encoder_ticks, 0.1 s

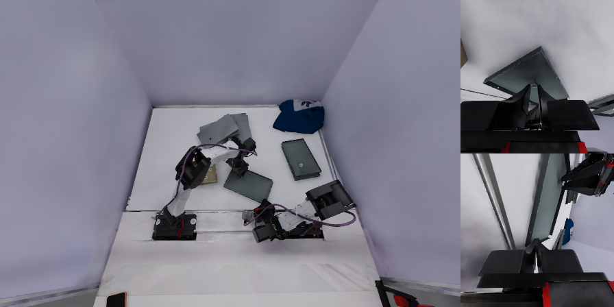R joints 108 86 19 -19 59 8, 94 -135 21, 80 31 -52, 55 -1 84, 0. L joints -49 122 92 -60 -1 -85, 238 -21 34, 1 1 -100, 58 -81 0, 18. Camera -167 40 969, 50 -1 -87, -1 -100 0
3281,3026,2264,1829,2723,2134,0,1487,3439,3098,1367,2038,1081,18

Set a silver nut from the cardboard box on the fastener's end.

3276,3021,2266,1819,2710,2129,0,1482,3508,3148,1367,2039,1355,0
